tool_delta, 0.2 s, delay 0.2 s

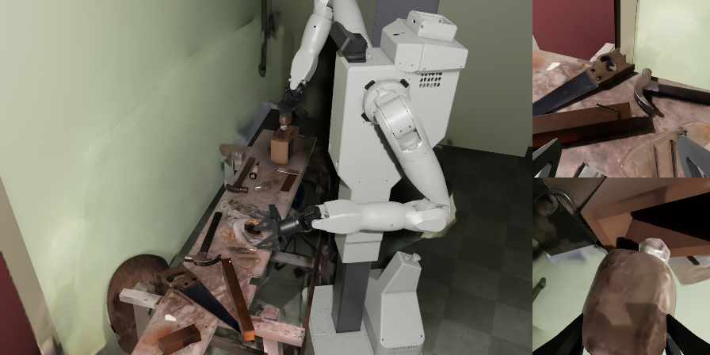R 99 1102 2174, -16 84 51, -71 26 -65, 58. L -28 1170 1335, -93 36 -9, -9 0 100, 89. Camera 1328, 0 56 83, 100 0 0

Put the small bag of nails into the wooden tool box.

R534517555497501486459
